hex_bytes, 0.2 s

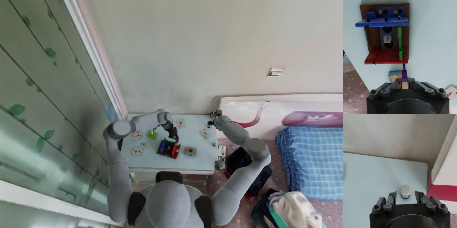R 306 1305 796, -8 86 51, 99 0 14, 41. L 28 1268 626, 38 92 -12, 29 0 96, 12. Camera 1396, -1 83 56, 100 2 0

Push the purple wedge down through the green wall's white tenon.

8077F68008058038088817F77F88007FD7F57FDFFF
